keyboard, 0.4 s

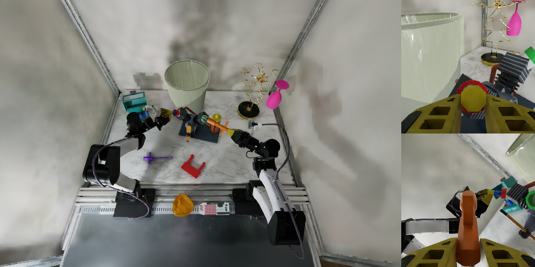R 145 645 397, -87 -14 48, 22 76 61, 18. L -149 715 548, 81 0 59, 59 3 -81, 18. Camera 952, 2 86 51, 100 -2 0

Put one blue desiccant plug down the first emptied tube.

R> x18 L> f2 k1 z14
